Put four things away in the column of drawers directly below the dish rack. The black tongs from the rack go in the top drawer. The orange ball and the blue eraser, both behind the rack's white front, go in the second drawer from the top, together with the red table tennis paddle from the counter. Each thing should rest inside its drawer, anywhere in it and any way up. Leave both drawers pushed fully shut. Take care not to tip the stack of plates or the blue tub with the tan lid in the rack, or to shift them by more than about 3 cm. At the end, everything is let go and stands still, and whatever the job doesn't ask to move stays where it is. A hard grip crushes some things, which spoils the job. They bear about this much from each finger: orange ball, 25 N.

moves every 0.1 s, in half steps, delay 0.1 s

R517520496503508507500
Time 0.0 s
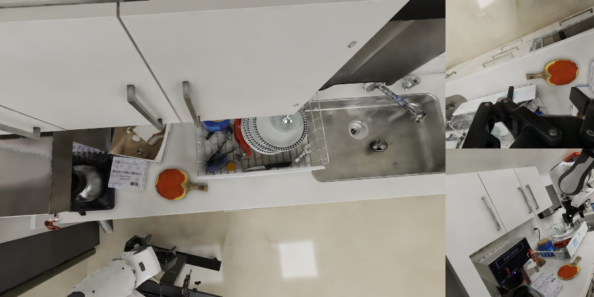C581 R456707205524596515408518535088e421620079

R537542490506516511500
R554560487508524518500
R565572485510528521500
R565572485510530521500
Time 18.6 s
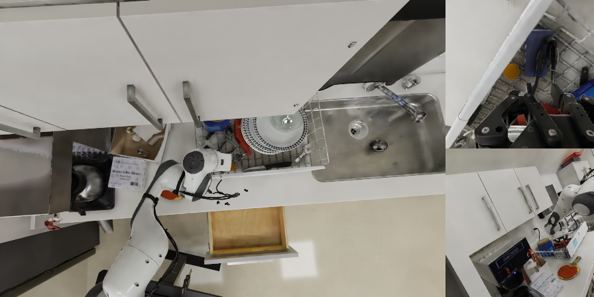C581 R501768282522596514438503578036e439671168

R519572537508502500500
R521574535508500500500
R517564534508500500500
R516554532508500500500
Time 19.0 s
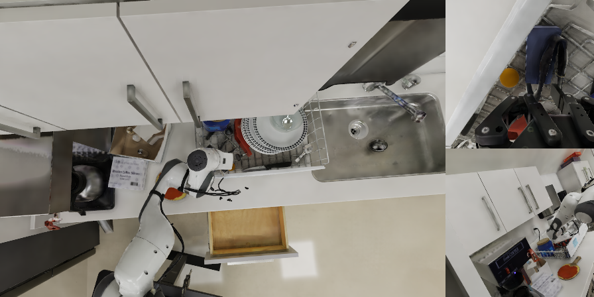C581 R504779284523596514438504579036e442680171

R510538531508500500500
R506524528508498502500
R503512525508498502500
R500504520508498502500
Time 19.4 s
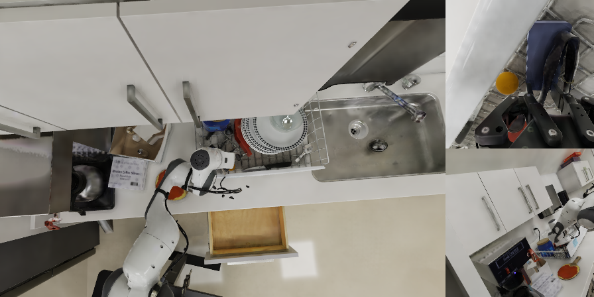C581 R505785285524596514439504579036e444687172

R499500516508500502464
R497498514506500501464
R497498512506500501467
R497500512506500501476
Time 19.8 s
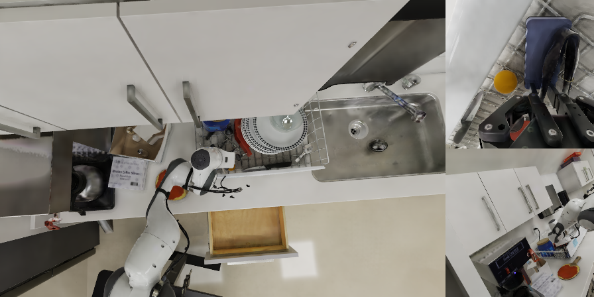C581 R506786286524596515439503579020e444688172

R498502510506500501485
R499502506503500503493
R499502504502500502493
R500500502502500500493
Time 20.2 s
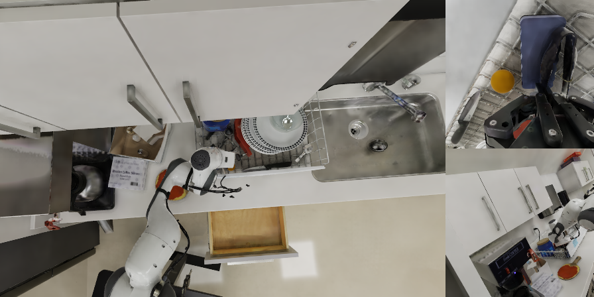C581 R505786287523596517439501579007e445689172

hold
hold
hold
hold
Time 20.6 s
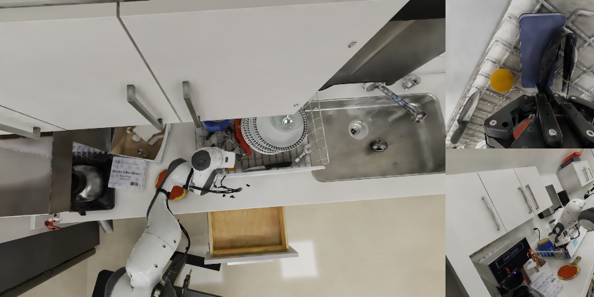C581 R506786288523596518439500579007e445688172

R497476497
R497452497
R497412495
R496380491
R495358476
R494352460491498502493
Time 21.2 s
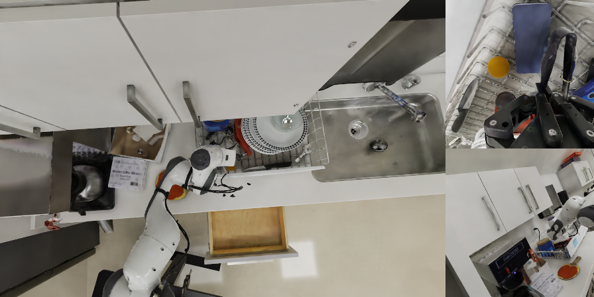C581 R506776291524595521439498579007e445684171

R493358439489498502493
R494368423487498501493
R494394417488498499493
R492416414488498499493
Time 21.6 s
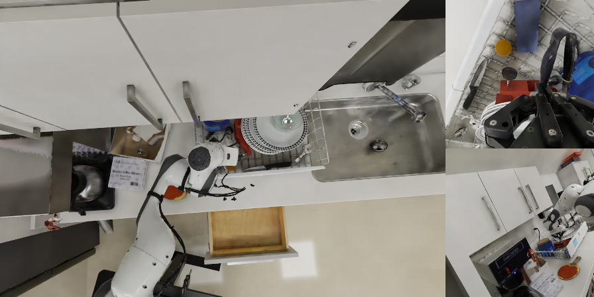C581 R507755289523595522439496579007e443672167

R489450426488498499493
R489476438487496501494
R490492451488496499494
R494498460490496500494
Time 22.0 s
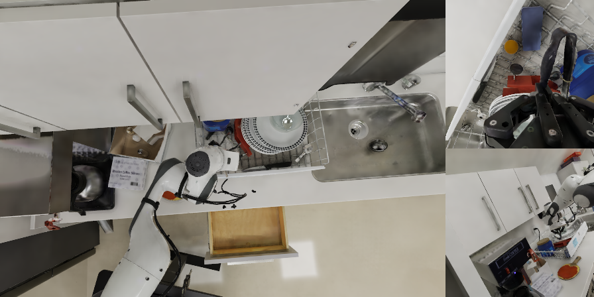C581 R506747284523595521439497579007e442662164

R496496464490496498494
R495492468490498498494
R496490472492498498494
R496492479
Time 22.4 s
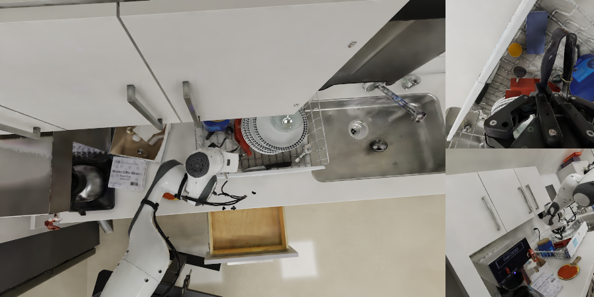C581 R506747282523595519439499579007e441661163

R499496487
R501500494
hold
R502504502
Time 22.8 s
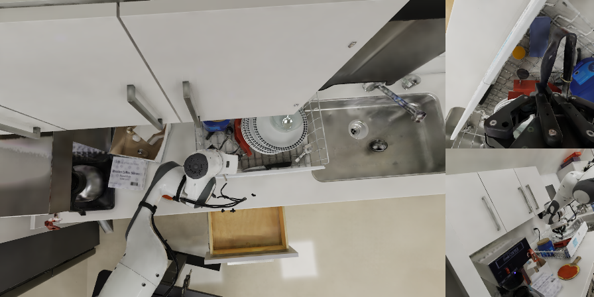C581 R506746279523596517438501579007e440659162

R501502504
R501502504
R501500506
R501500504
R503500505
R503500505
R503500505
R503500505
R503500505
R503500505
R503500505
R503502505
R503502505
R501502504
R501502504
R502502502
hold
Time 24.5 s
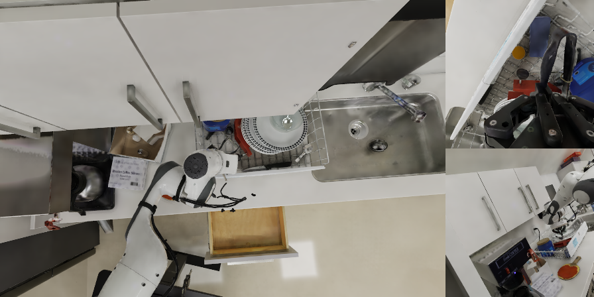C581 R505746279523596517438501579007e440659162

hold
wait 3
R508496471500504502494
R515494442499508504494
R513494441499508504494
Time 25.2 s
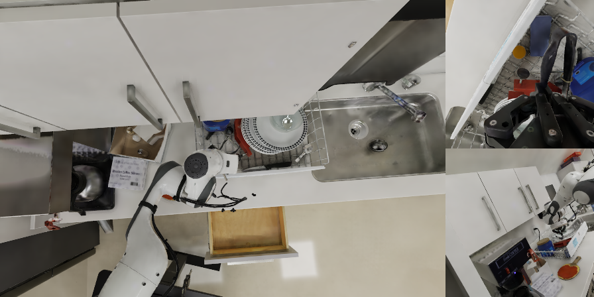C581 R507746279524596517439501579007e440659162

R509490420499510506494
R504484407498510508494
R503482392498512510494
R496482405500510508494
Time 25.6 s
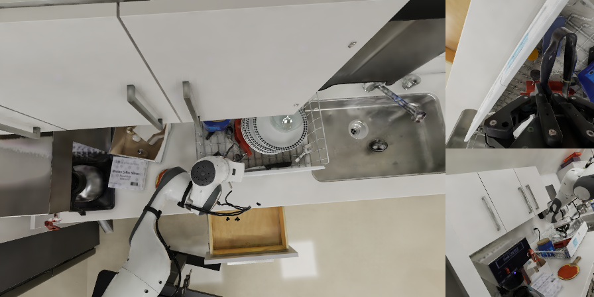C581 R512746271523596514442502582007e441654159

R493488400500510508494
R492494394500510508494
R496498387498512510494
R493498402498510508494
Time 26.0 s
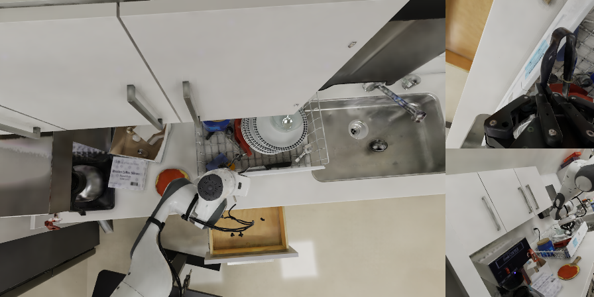C581 R515745259522597512447502584007e441647154

R493504402500510508494
R493510400500512508494
R497518393500512508494
R496514407500510508494
